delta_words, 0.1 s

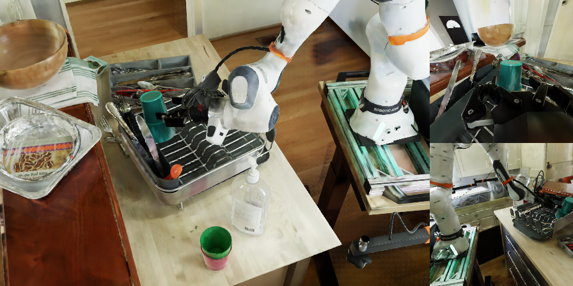R -149 874 936, -89 25 39, 43 14 89, 85. Camera 1035, 0 74 67, 100 0 0

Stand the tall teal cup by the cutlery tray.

R left 20 down 12 away 6 tipnear 1 tipright 1 open 1
